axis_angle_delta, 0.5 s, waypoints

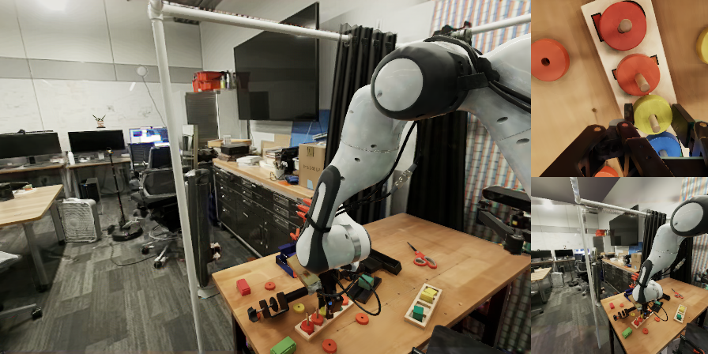R 470 -121 26, -1 0 -100, 89 -45 -1, 35. Camera 125 468 606, 69 -69 -24, -71 -70 -2

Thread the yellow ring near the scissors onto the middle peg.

position: -0.1 0.1 0.2; rotation: 0.38 -0.35 0.86 0.4; gripper: 4.9
